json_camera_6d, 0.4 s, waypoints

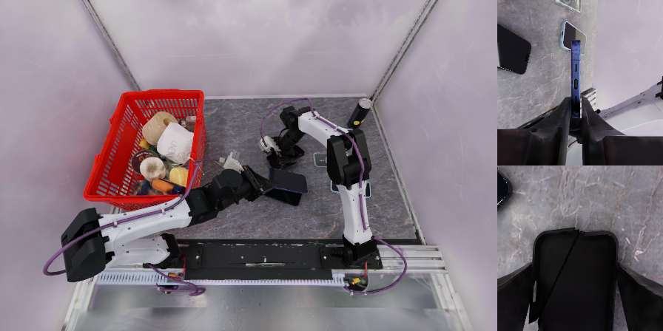R 120 -23 957, -50 61 61, -42 -79 45, 78. L 71 57 719, 71 -35 61, 43 -47 -77, 8. Camera 851, -3 -49 -87
{"right": {"position": [0.120, -0.023, 0.957], "rotation": [-0.755, 0.031, -0.655, -0.420, -0.789, 0.447], "gripper": 0.078}, "left": {"position": [0.071, 0.057, 0.719], "rotation": [-0.560, -0.808, 0.186, 0.427, -0.473, -0.771], "gripper": 0.008}}

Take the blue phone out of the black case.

{"right": {"position": [0.120, -0.015, 0.959], "rotation": [-0.747, 0.017, -0.665, -0.433, -0.771, 0.467], "gripper": 0.065}, "left": {"position": [0.071, 0.057, 0.719], "rotation": [-0.560, -0.807, 0.186, 0.427, -0.474, -0.770], "gripper": 0.000}}
